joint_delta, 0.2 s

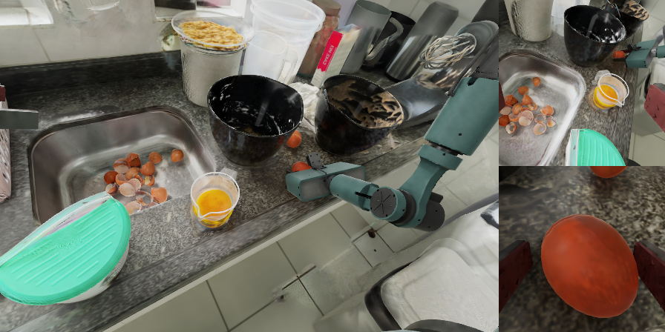R joints 40 64 97 134 3 -75 -27, 555 -385 27, 71 -17 -68, -12 -98 13, 62. L joints -97 64 71 -126 -61 -27 -79, 582 99 296, 30 -82 -49, -86 -46 23, 86. Base. Head -26 54. Camera 301 -23 493, 51 -38 -77, -41 -90 18

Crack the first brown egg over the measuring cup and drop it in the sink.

R550443469492432607426499 E501500
